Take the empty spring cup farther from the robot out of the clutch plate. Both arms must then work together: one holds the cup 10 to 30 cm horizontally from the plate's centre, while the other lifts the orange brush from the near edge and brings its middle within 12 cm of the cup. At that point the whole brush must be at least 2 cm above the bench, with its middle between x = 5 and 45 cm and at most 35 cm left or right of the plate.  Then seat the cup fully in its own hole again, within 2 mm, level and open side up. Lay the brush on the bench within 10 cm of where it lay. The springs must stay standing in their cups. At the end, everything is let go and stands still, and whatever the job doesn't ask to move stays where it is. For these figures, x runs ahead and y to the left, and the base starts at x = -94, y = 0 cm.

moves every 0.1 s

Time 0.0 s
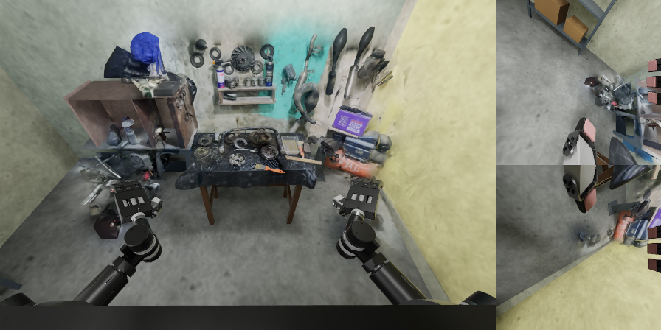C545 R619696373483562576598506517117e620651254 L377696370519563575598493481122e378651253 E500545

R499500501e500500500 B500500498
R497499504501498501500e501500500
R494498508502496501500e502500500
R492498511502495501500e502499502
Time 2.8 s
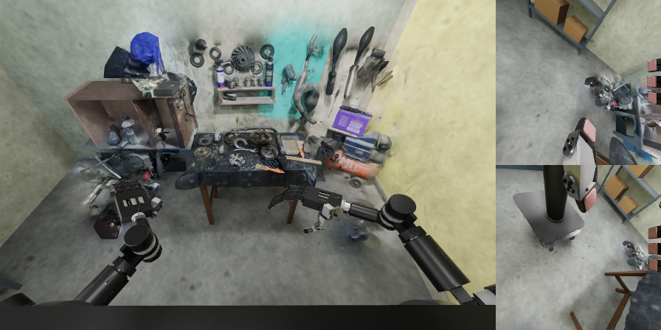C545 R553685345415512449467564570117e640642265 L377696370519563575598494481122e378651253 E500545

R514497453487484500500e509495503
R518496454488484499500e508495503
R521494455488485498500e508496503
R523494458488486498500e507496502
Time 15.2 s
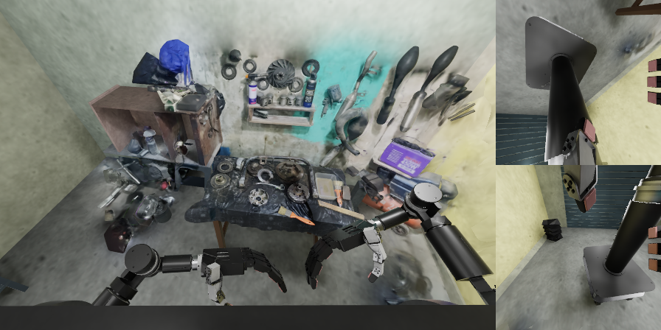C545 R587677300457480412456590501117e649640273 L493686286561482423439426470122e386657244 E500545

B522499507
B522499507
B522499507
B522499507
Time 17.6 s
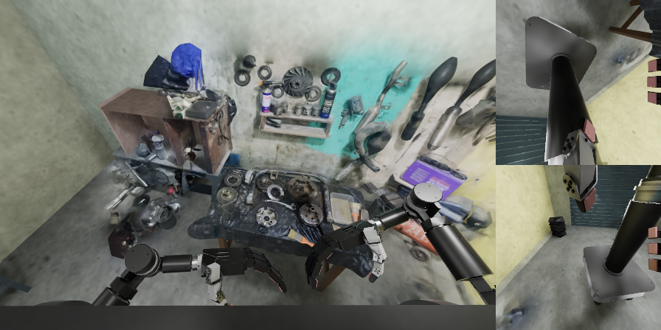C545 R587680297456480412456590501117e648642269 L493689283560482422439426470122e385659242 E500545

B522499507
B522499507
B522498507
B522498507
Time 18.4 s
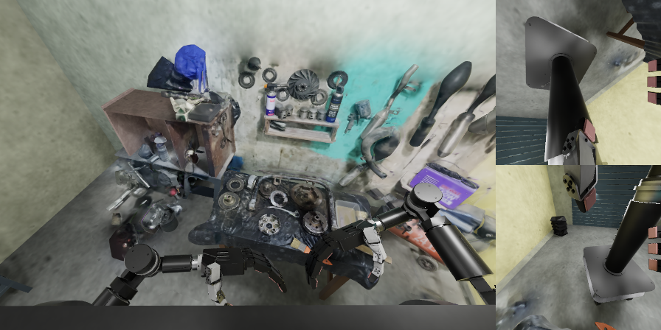C545 R589679299456480412456590501117e650641271 L495688285560482422439426470122e387658244 E500545

B522499508
B522499508
B522499507
B522499507
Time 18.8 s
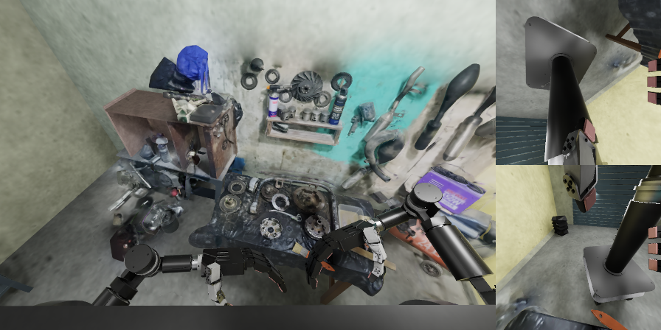C545 R592678297457480412456590501117e654641270 L498688284561482423439426470122e391658242 E500545

B522499507
B522499507
B522499507
B522499507
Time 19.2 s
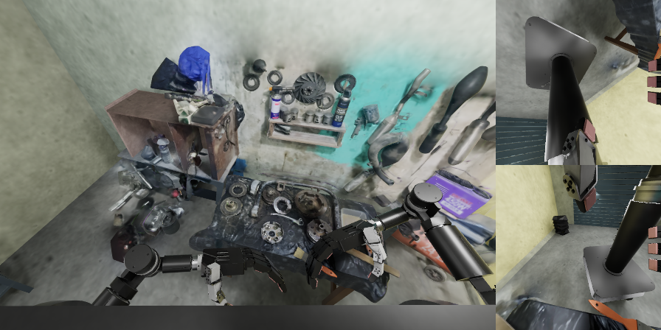C545 R588675304456480413456590502117e649638276 L493685291560482422439426470122e386655251 E500545

B522499507
B522498508
B522498508
B522498507
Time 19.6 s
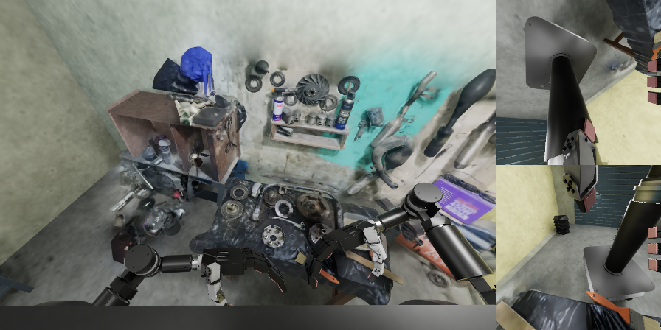C546 R589679297456480412456590501117e650642270 L495688284560482422439426470122e387659243 E500545

B522499507
B522499507
B522499507
B522499507
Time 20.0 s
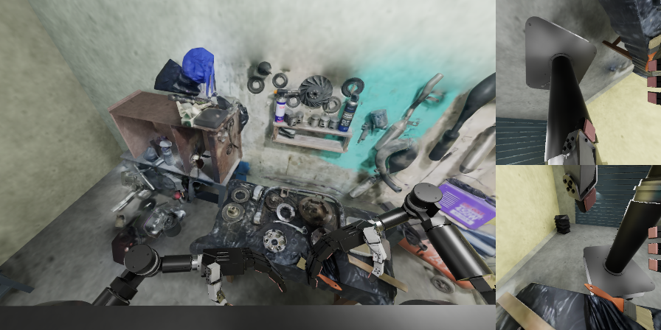C545 R587678301458480411456590500117e650641275 L494688286562482424440426469122e387658243 E500545

B522499508
B522499508
B522499507
B522498507
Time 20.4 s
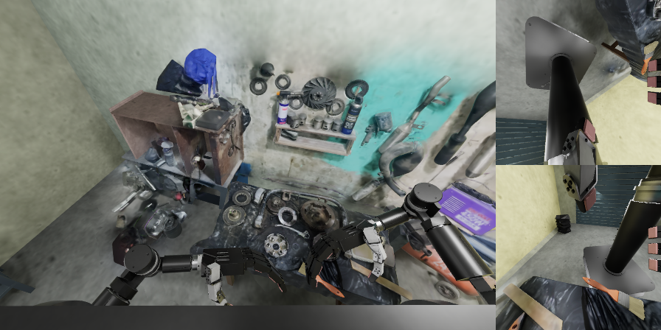C545 R591677300457480412456590501117e653640273 L497686286561482423440426469122e390657244 E500545

B522498507
B522498508
B522499507
B522499507
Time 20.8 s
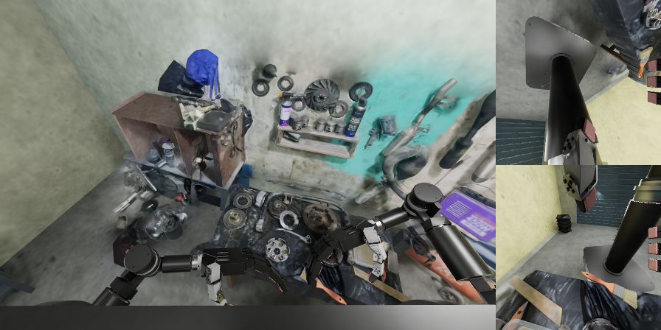C546 R588680300458480411456590500117e651642274 L495689284562482424440426469122e388659241 E500545

B522499507
B522499507
B522499508
B522499508
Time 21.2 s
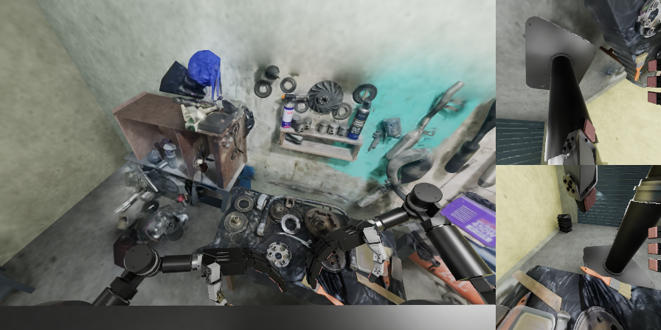C545 R590678299458480412456590501117e652641272 L496687284562482423440426469122e389658241 E500545

B522498507
B522498507
B522498507
B522499507
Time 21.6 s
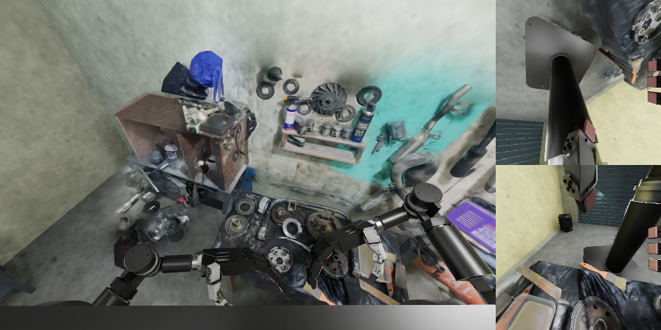C545 R588678300458480412456590501117e650641274 L494687286562482423440426469122e387658243 E500545

B522499507
B522499508
B522499508
B522498508
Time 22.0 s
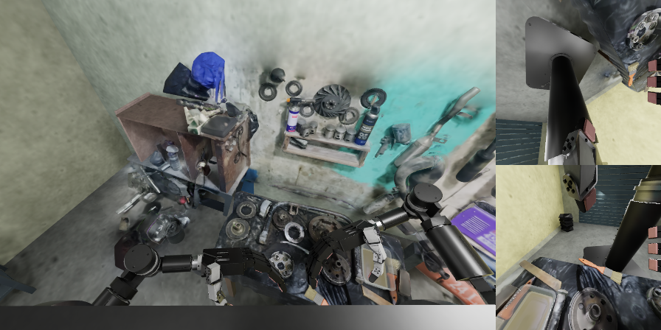C545 R588677300456480412456590501117e650639273 L494686286561482423439426470122e386656245 E500545

B522498507
B522498507
B522499507
B522499507
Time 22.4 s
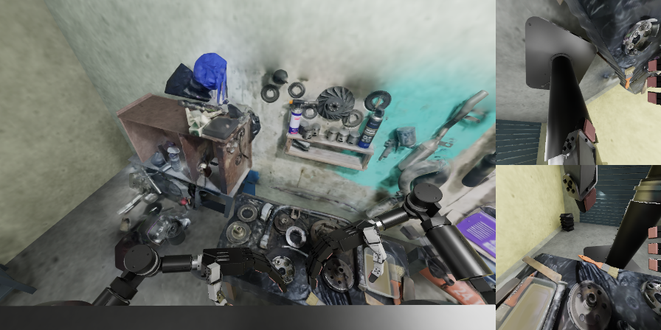C545 R589677300458480411456590500117e652640274 L495687285562482424440426469122e389657242 E500545

B522499507
B522499508
B522498508
B522498507
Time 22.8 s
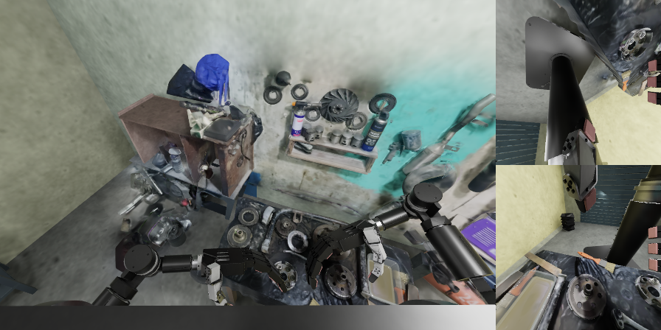C545 R589678300457480412456590501117e651640273 L495687286561482423439426470122e388657244 E500545

B523498507
B518499506
B513500504
B508500503
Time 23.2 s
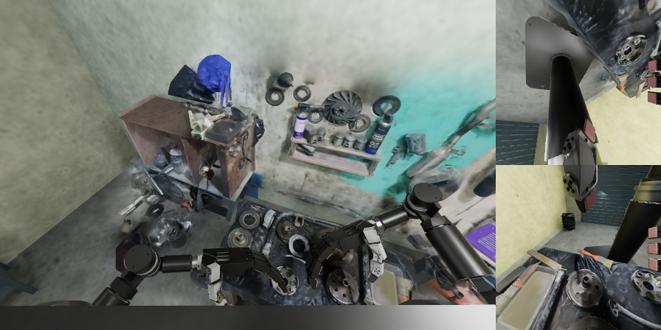C545 R588676302458480412456590501117e650639275 L494686287562482424440426469122e387656244 E500545

hold
hold
hold
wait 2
R501500500 L501503505501503501500
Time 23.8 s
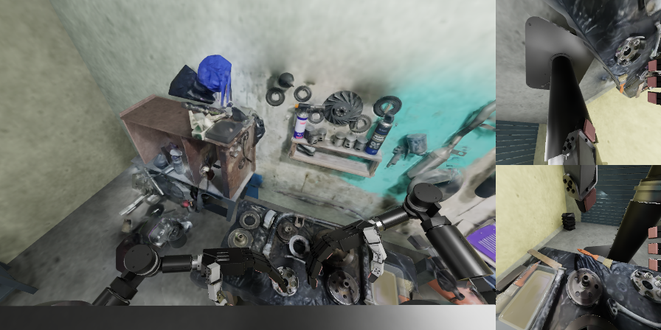C545 R588676301458480412456590500117e650639275 L494686287561482423440426469122e388656245 E500545

R502501501499500499500 L502507510502505502500
R502501501 L503507512503506502500
R502501501499500499500 L503507511503506503500
R502501501 L503504508502504502500
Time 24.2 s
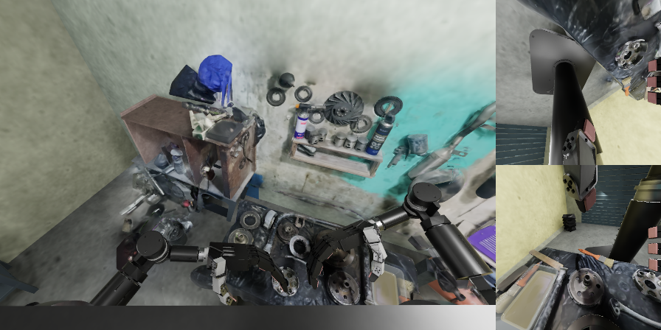C545 R589677302457479412457590499117e650639276 L495689291555487418440425472122e390654254 E500545

R502501501 L503504508502505502500
R502501501500500499500 L503506510502506502500
R502501501 L504506512503506502500
R503501501499500499500 L504507512503506503500
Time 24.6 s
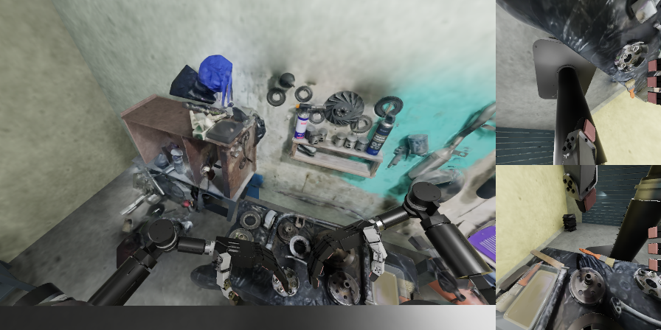C545 R590677302457479412458591499117e650638276 L496692295547493412440424474122e395651264 E500545

R502501500 L503504508502504502500
R502501501500501499500 L503504508502504502500
R502501501 L504506511502506502500
R502501501500500499500 L505505512502506502500
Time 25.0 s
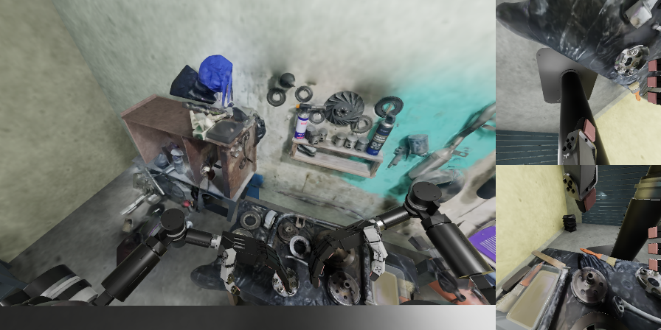C545 R590677302456479413459591499117e650638276 L498695300540497409441423476122e399648273 E500545

R503501501 L505505511503505503500
R502501500499500499500 L504504508502504502500
R502501501 L503505506502503501500
R503501501499500499500 L503507505
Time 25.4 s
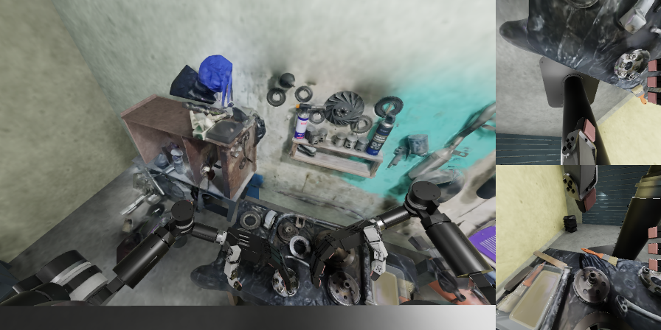C545 R591678303456479413461592498117e651638277 L499697303535501407442422477122e404644280 E500545

R503501501 L503506503501502501500
R502501501500501499500 L503505502
R502501501 L503505503501501500500
R503502501499500499500 L503505503501501500500
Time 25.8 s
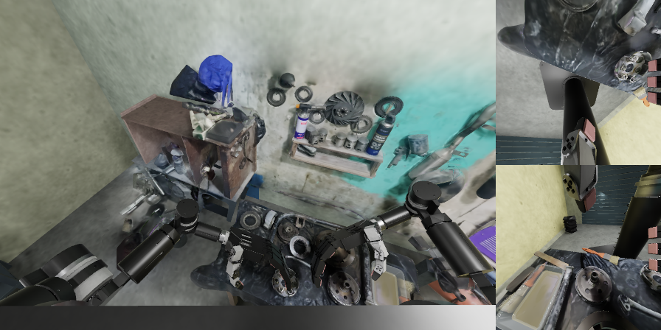C545 R592678303455479413462592497117e651637277 L501700304533503406442422477122e407641282 E500545

R502501501 L502504502501501501500
R501500501 L502504502
R501501500500500499500 L502504502501501500500
R501501500 L502503502
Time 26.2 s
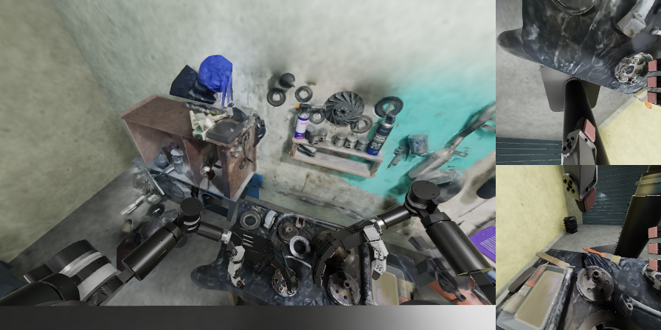C545 R593679303455479413463593497117e651637278 L501702305532505405442422476122e409640284 E500545

R501500501 L501502501
R502500501 L501502501501501500500
L501503501
R501501500499500499500 L501502501
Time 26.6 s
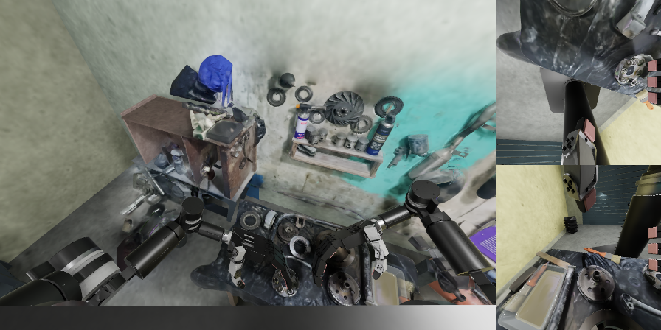C545 R593679304455479413463593496117e651637278 L502703306531506405442422476122e411639285 E500545

L501502501
L501502501501501501500
R501500501 L501502501
L501502501
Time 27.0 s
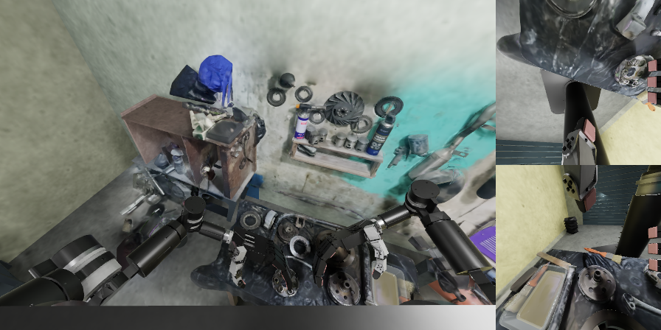C545 R594679304454479414464593496117e651637278 L502704306530507405442422476122e412638286 E500545

R501501500 L501502501
L501502501
R501500500500501499500
R501500501 L501501501501501500500
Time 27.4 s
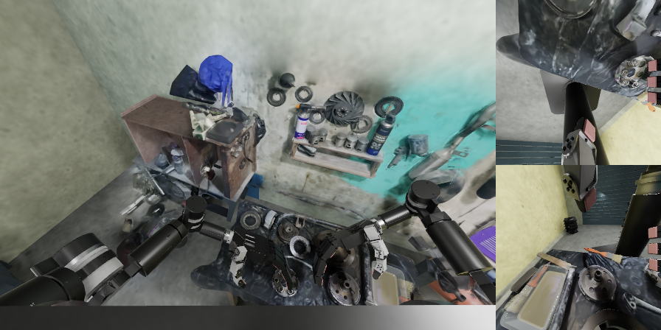C545 R594679304454479414465593496117e651637278 L502704306530507405442422476122e413637286 E500545

L501502501
R501501500 L501502501
hold
hold
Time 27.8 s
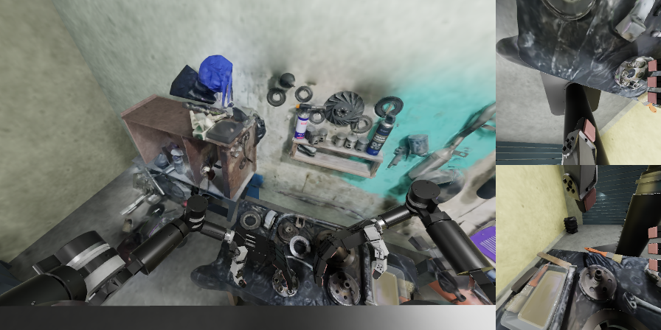C545 R594679304454479414465593496117e651637278 L503705307530508405442422476122e415636287 E500545

hold
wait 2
L501503499500501501500
L501505499
L501504500501501501500
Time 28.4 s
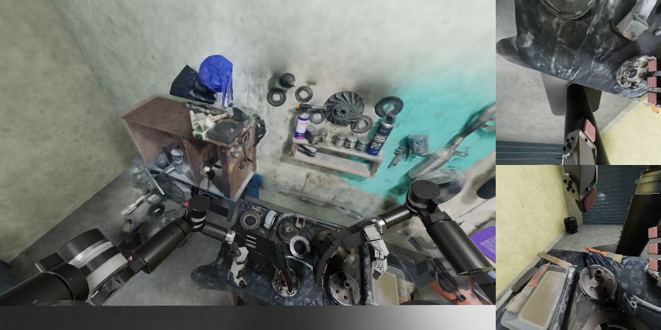C545 R594679304454479414465593496117e651637278 L503706307528508404442422476122e416635288 E500545

L501502500
L501502499
L501503499501501501500
L501503500
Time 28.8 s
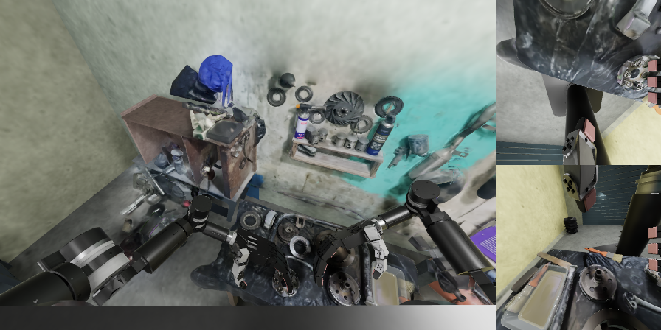C545 R594679304454479414465593496117e651637278 L503707306527510404443421476122e418634288 E500545

L501503500
L501502499
L500502500
L500502500
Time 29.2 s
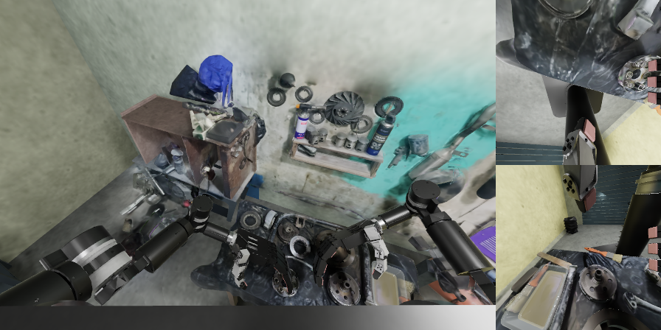C545 R594679304454479414465593496117e651637278 L503708306527510404443421476122e419633289 E500545

L501502500
hold
L500501500
L500502500
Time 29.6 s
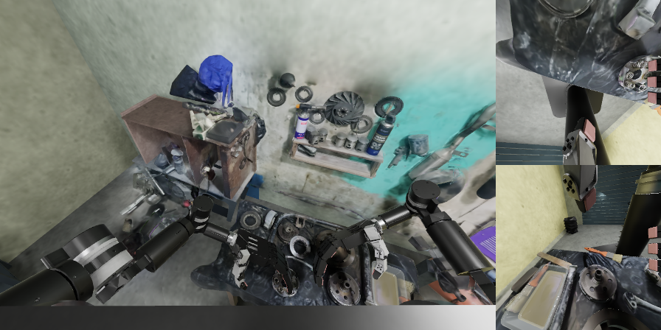C545 R594679304454479414465593496117e651637278 L504709306527510404443421476122e420632289 E500545

L500502500
L500502500
L500502500
L500502500e498500502
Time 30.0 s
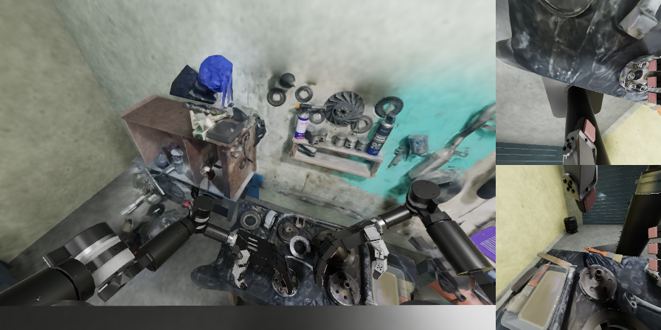C545 R594679304454479414465593496117e651637278 L504710306527510404443421476122e421631290 E500545

L501502500e499499502
L499503500
hold
hold
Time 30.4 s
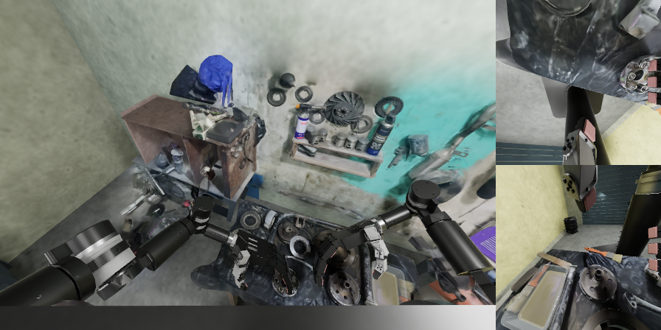C545 R594679304454479414465593496117e651637278 L504711306527510404443421476122e421631291 E500545

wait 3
L501501501
L501501501501501501500
L501501500
hold
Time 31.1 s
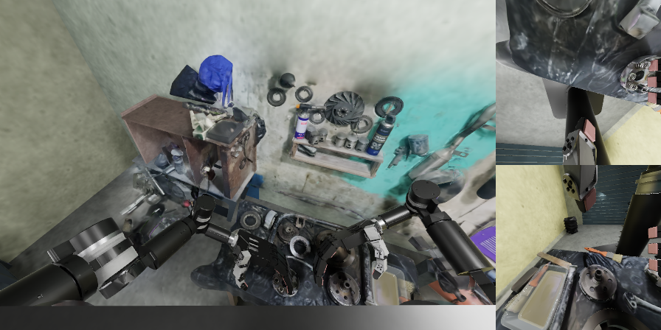C545 R594679304454479414465593496117e651637278 L504711306526511404443421476122e423630291 E500545

L501500499
hold
L501500500
L502500500
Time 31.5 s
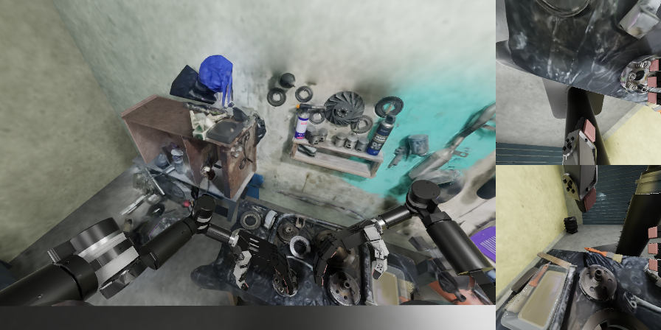C545 R594679304454479414465593496117e651637278 L505711306526511404444421476122e423629291 E500545

L502500499
hold
L501501499
hold
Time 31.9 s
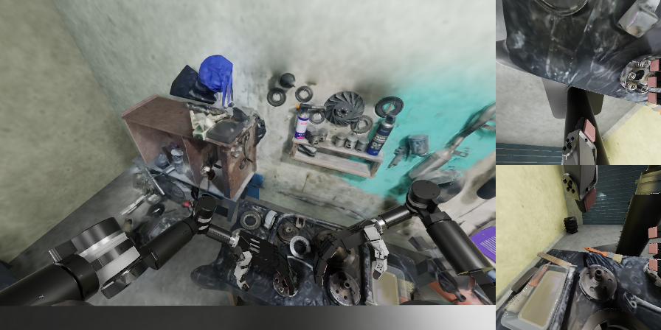C545 R594679304454479414465593496117e651637278 L505711306526511404444421476122e424629291 E500545

hold
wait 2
L501500500
L501499499
hold
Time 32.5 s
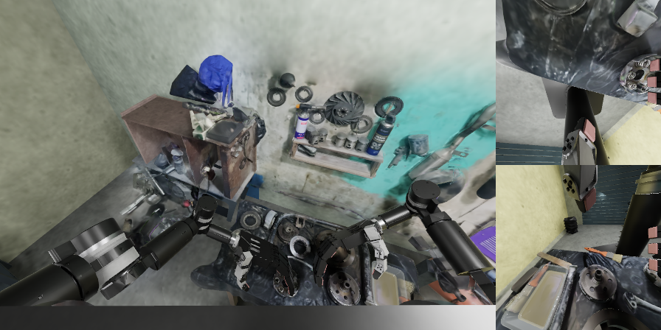C545 R594679304454479414465593496117e651637278 L505711305526511404444421476122e424629291 E500545

L501500499
L502500499
L502500499
L502500499
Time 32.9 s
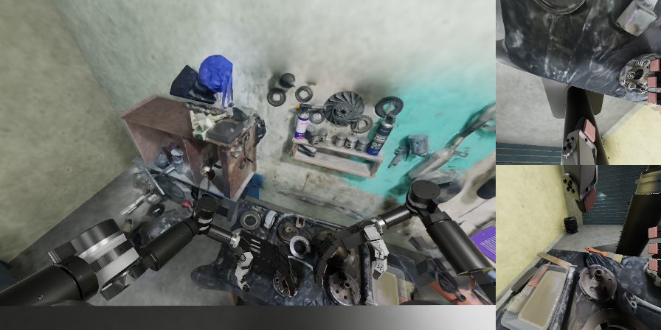C545 R594679304454479414465593496117e651637278 L506711305526511404444421476122e424630290 E500545

L502500499
hold
hold
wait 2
L501500499500499500500
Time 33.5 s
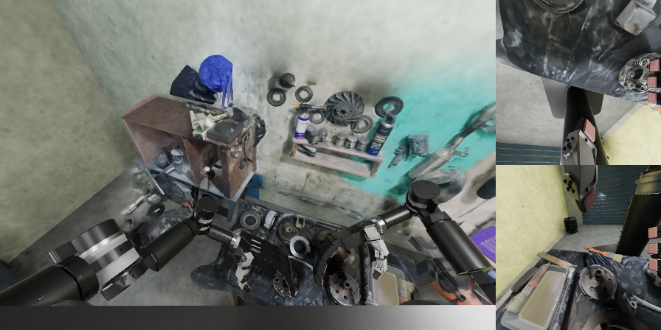C545 R594679304454479414465593496117e651637278 L506711305526511404444421476122e423630290 E500545

L502500497500498500500
L501500497
L501500497500498499500
L502500498
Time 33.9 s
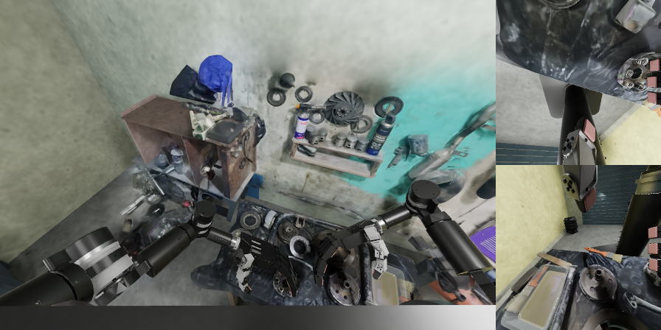C545 R594679304454479414465593496117e651637278 L507711303529511405444421474122e419634287 E500545

L501500498
L502499498500499500500
L502500498
L501500499500498500500
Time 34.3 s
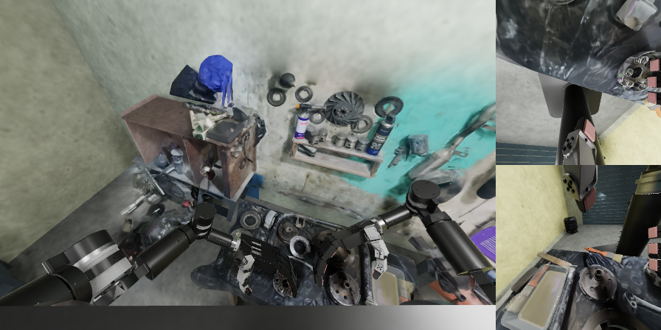C545 R594679304454479414465593496117e651637278 L508711303530510405444421474122e418636286 E500545

L501499499e489507496
L501500498
L501500499500499501500
L501499499
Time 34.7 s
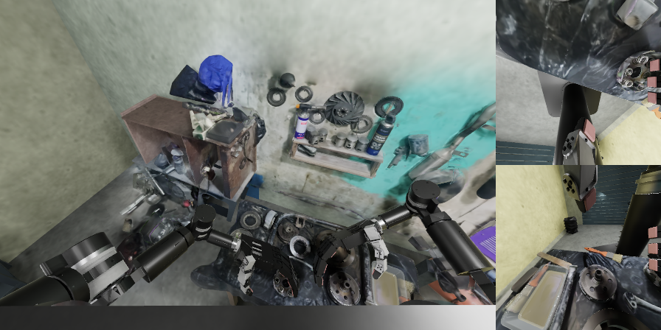C545 R594679304454479414465593496117e651637278 L508711302531510406445421473122e416637285 E500545

L501500498500499500500
L501500498500498500500
L501500498
L501500498
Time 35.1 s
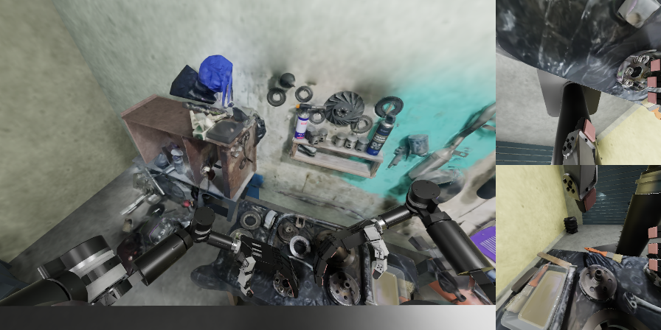C545 R594679304454479414465593496117e651637278 L509711301532510406445421472122e415639284 E500545

hold
hold
hold
hold
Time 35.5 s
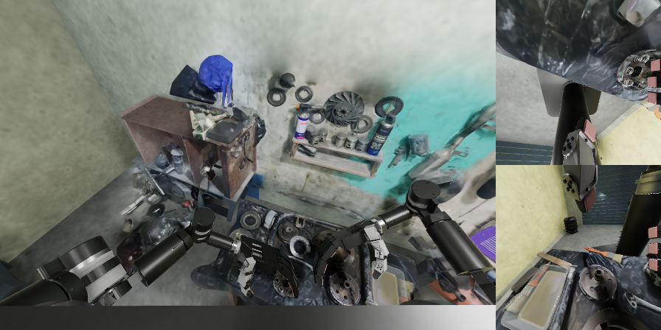C545 R594679304454479414465593496117e651637278 L509711301533510406445421472122e415639283 E500545

hold
hold
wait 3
L501500500
L502500499
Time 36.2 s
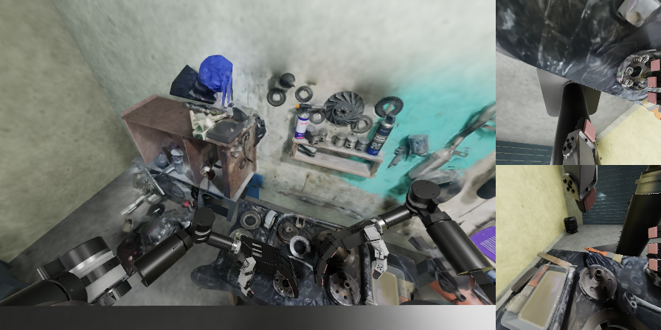C545 R594679304454479414465593496117e651637278 L509711301533510406445421472122e414639283 E500545

hold
L501499499
L502499498
L501500499
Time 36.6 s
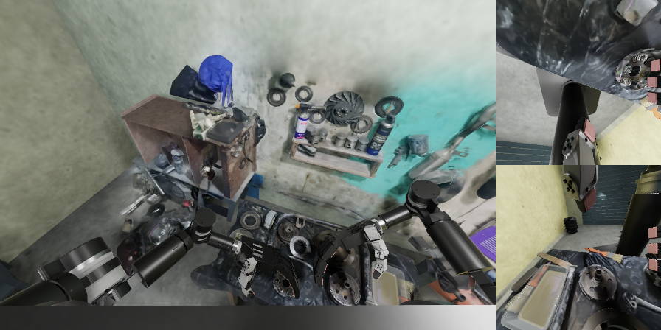C545 R594679304454479414465593496117e651637278 L510711300533510406445421472122e415639283 E500545

L501500499
L502500498
L502500498
L502500498
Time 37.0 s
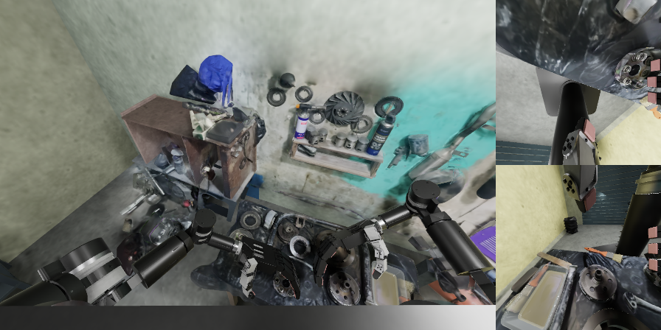C545 R594679304454479414465593496117e651637278 L510711300533510406445421472122e415639282 E500545

L502501498
L502501499
hold
hold
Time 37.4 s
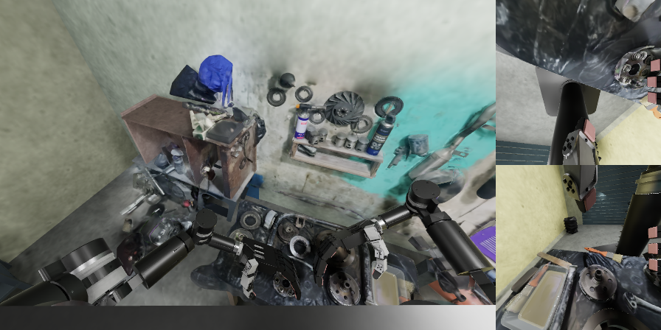C545 R594679304454479414465593496117e651637278 L511711299533510406445421472122e415639282 E500545

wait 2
L501499499498498499500
L502499497497497499500
L501500497497498499500
L501500498497498499500
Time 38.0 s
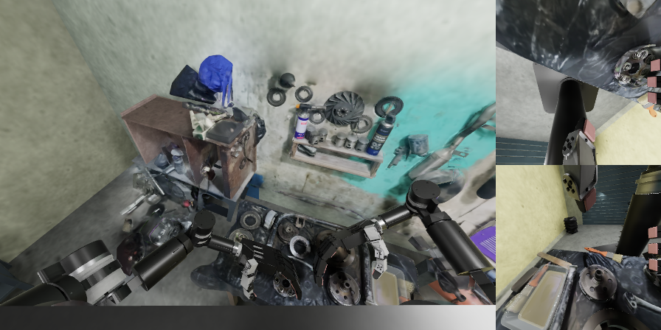C545 R594679304454479414465593496117e651637278 L511711299536506407445421474122e415640281 E500545

L501500499496498499500
L501500498496498499500
L502499499
L501500498498499499500
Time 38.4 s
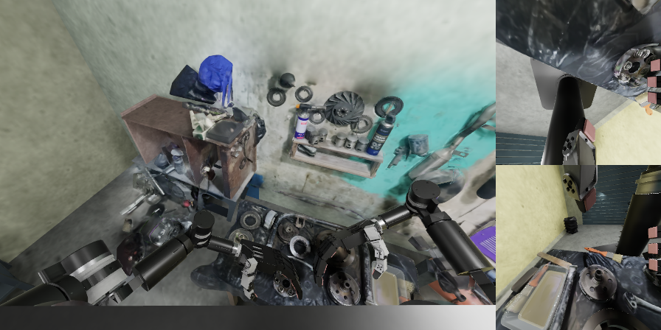C545 R594679304454479414465593496117e651637278 L512711298538501408445420476122e416640281 E500545

L500500498497498499500
L500500498498498499500
L501500498498498499500
L501500498497498499500
